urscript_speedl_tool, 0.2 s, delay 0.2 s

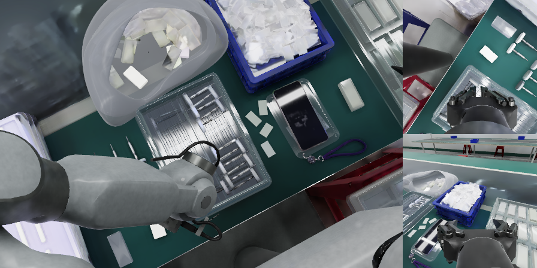R 428 928 371, -64 57 51, 62 0 78, 89. L -28 1036 77, 0 100 0, -88 0 47, 14. Camera 1144, 0 98 20, 100 0 0

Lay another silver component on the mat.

speedl(in_tool([0.000, 0.000, 0.000, 0.00, 0.00, 0.00]), a=5) # right
rq_move(0) # right
speedl(in_tool([-0.006, -0.011, 0.021, 0.02, 0.01, 0.29]), a=5) # left
rq_move(214) # left
